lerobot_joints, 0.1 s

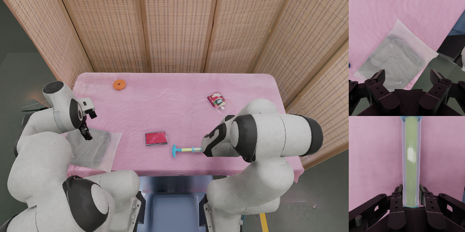R joints -1 2 3 -172 0 174 42, 306 -242 30, 0 0 -100, -100 -7 0, 26. L joints 15 -37 17 -160 12 123 34, 280 423 238, -1 -1 -100, -84 -55 2, 85. Camera -147 2 1131, 51 1 -86, 4 -100 2
{"right_j1.pos": -1.3, "right_j2.pos": 1.8, "right_j3.pos": 2.6, "right_j4.pos": -171.8, "right_j5.pos": 0.2, "right_j6.pos": 173.9, "right_j7.pos": 42.0, "right_grip.pos": 31, "left_j1.pos": 14.8, "left_j2.pos": -36.7, "left_j3.pos": 17.1, "left_j4.pos": -160.4, "left_j5.pos": 12.0, "left_j6.pos": 123.5, "left_j7.pos": 33.9, "left_grip.pos": 100}

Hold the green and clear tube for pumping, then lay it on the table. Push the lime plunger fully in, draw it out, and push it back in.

{"right_j1.pos": -1.5, "right_j2.pos": 3.8, "right_j3.pos": 2.3, "right_j4.pos": -170.4, "right_j5.pos": 0.5, "right_j6.pos": 174.2, "right_j7.pos": 41.6, "right_grip.pos": 0, "left_j1.pos": 18.7, "left_j2.pos": -38.9, "left_j3.pos": 19.6, "left_j4.pos": -160.2, "left_j5.pos": 14.6, "left_j6.pos": 121.9, "left_j7.pos": 36.2, "left_grip.pos": 100}
